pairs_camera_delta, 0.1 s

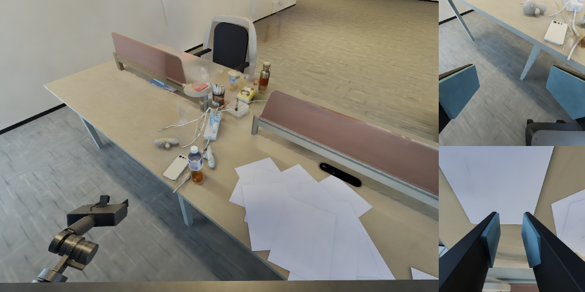R 713 446 576, 10 51 85, -91 -30 29, 25. L -406 225 806, -2 -6 100, 100 -3 2, 82. Base. Camera 846, 1 -70 -71

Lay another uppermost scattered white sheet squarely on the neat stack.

R: position x=-12 y=-8 z=+14 rotation rx=-0.7 ry=-0.1 rz=+1.0 grip=+1 | L: position x=+0 y=+0 z=+0 | base forward=+0 left=+0 turn_left=+0.0
